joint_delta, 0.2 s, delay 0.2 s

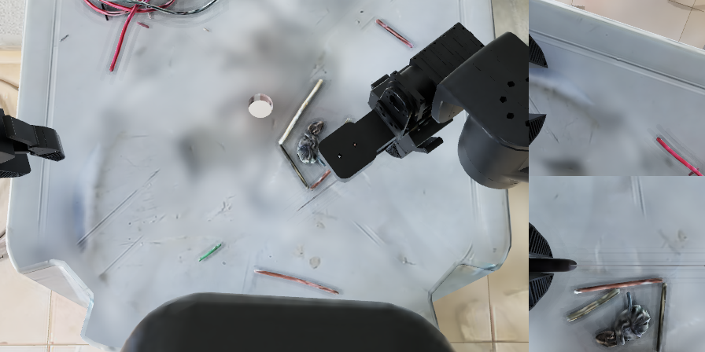R joints -71 -55 93 -127 21 37 82, 353 -178 58, -1 -5 -100, 80 60 -4, 14. L joints -7 87 -20 -125 158 35 57, 315 265 108, 10 -29 -95, 29 -91 31, 41. Camera 138 10 851, 20 -2 -98, -1 -100 2

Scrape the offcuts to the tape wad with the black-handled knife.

R533519521399552730549486 L500500500500500500500501
